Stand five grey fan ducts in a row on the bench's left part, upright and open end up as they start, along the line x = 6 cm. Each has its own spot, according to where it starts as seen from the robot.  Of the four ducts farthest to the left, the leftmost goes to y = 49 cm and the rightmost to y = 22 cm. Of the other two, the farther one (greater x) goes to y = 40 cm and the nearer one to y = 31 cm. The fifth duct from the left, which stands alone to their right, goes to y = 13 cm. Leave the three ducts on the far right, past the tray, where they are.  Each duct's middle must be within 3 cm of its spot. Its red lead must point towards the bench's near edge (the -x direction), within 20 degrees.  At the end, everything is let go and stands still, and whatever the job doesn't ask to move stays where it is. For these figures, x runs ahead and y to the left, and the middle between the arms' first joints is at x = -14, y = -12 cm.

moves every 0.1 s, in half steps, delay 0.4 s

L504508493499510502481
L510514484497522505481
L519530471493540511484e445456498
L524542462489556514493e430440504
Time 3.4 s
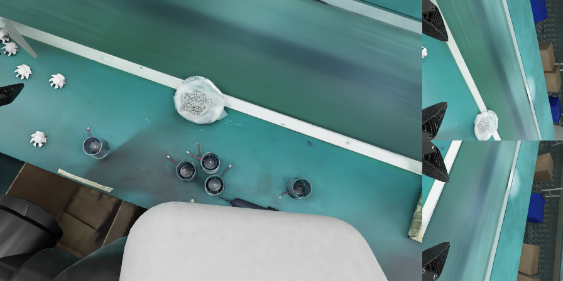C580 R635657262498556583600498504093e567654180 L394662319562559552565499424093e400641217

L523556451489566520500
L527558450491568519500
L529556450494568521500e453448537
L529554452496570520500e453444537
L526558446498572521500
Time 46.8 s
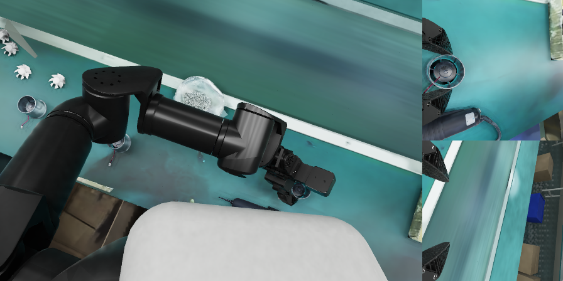C580 R635657262498556583600498504093e567654180 L564710253550581471451499413052e454629285

L372478534500470500490e356524464
L373488530499470498490
L367496531500470500490
L366498534500470500490
L368498533500470500490
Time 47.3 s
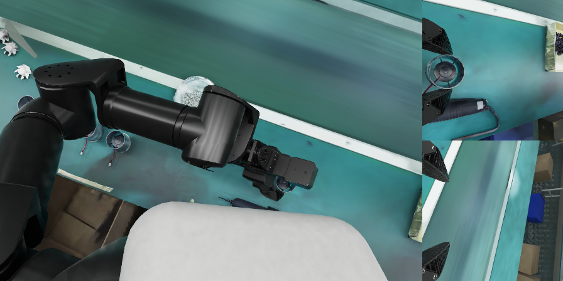C580 R635657262498556583600498504093e567654180 L547694258554581480464500407052e436628285

L364502534501470502490e357430428
L362502533501470502490e369406426
L361502531501470502490
L357506532501470504490
L358508528499470504490
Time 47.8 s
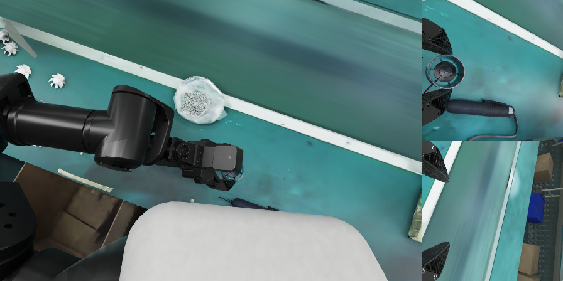C580 R635657262498556583600498504093e567654180 L515693266559581495491500400052e401620273

L357520526499472504490
L356532526499472504490
L373560521498476507490
L396582514498480507490
L443574506499488502490
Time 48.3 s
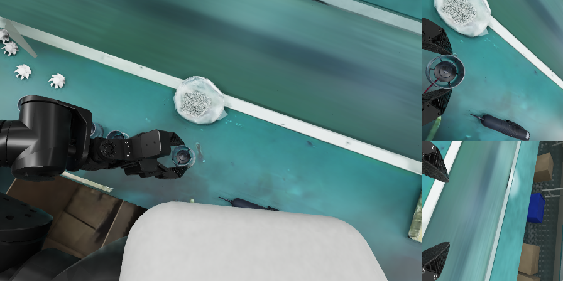C580 R635657262498556583600498504093e567654180 L483692274560579511518500402052e377591260

L479562498
L499536498
L499522498
L500508500
hold
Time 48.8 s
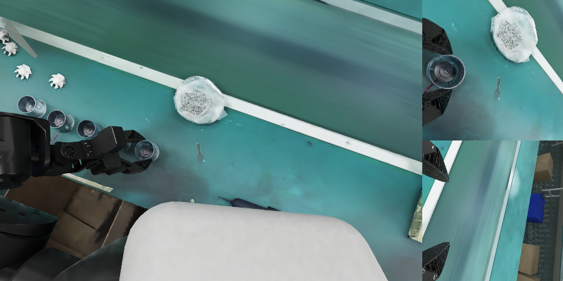C580 R635657262498556583600498504093e567654180 L460707279555581520534501406052e375582257

hold
hold
L499500498500500500523
L499500498500500500523
L500488500500500500519
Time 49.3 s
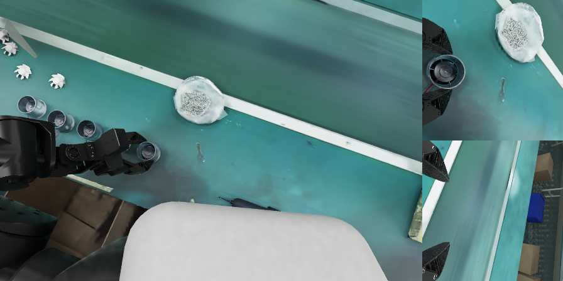C580 R635657262498556583600498504093e567654180 L460711279555581520534500406052e375586257

L501476502500500500508
L499454502
L499438504
L500422506
L502412506
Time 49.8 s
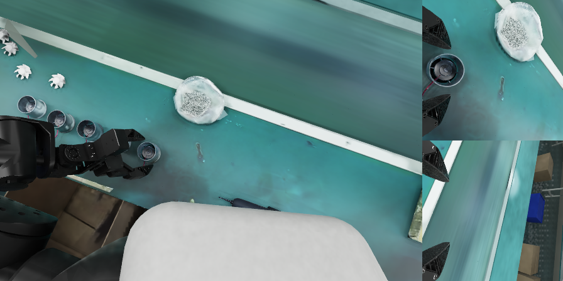C580 R635657262498556583600498504093e567654180 L460709278555581520534500406072e375584257

L502430506
L501452504
L501476502
L499490504
L499498502
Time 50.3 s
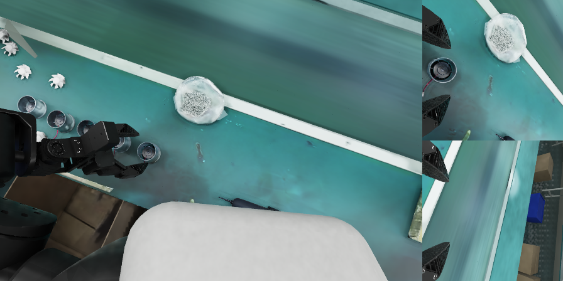C580 R635657262498556583600498504093e567654180 L460693278555581520534500406073e376569256

L501498504
hold
hold
hold
hold
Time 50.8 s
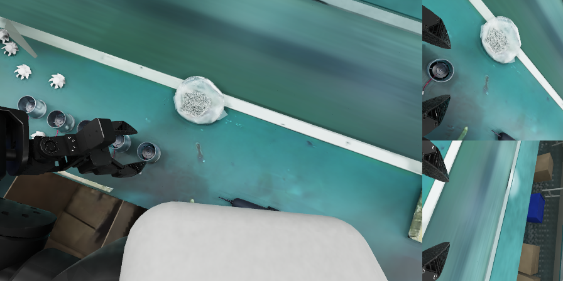C580 R635657262498556583600498504093e567654180 L460688278555581520534500406073e377564256

hold
hold
hold
hold
hold
hold
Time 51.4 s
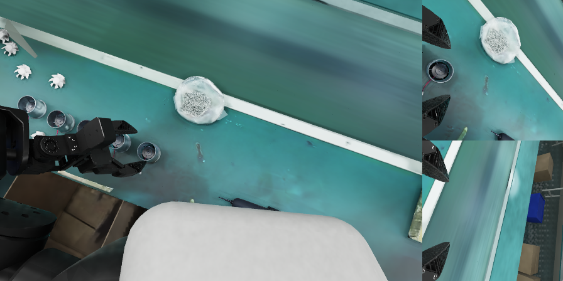C580 R635657262498556583600498504093e567654180 L460688279555581520534500406073e377564256

hold
hold
hold
hold
hold
